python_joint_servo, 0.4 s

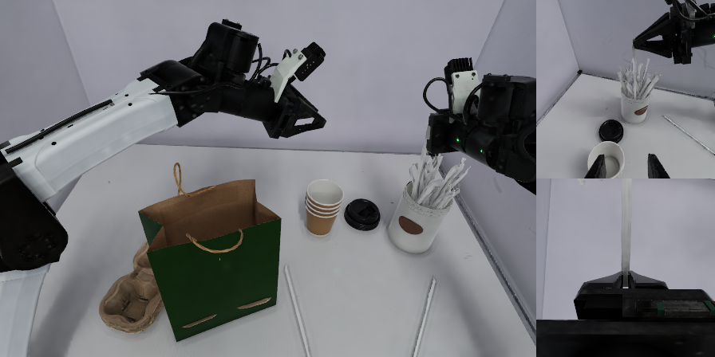R joints 20 72 68 -15 17 -1, 405 -301 350, 94 4 -33, -9 99 -12, 4. L joints -44 119 128 -32 28 11, 367 -68 372, 26 -90 -36, -96 -28 0, 31. Camera -149 14 676, 75 -1 -66, 2 -100 3
right.servo_j([0.346, 1.262, 1.187, -0.265, 0.294, -0.019])
right.gripper.move(0.004)
left.servo_j([-0.769, 2.082, 2.235, -0.565, 0.481, 0.190])
left.gripper.move(0.031)

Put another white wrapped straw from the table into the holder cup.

right.servo_j([0.337, 1.226, 1.124, -0.191, 0.278, -0.013])
right.gripper.move(0.003)
left.gripper.move(0.032)
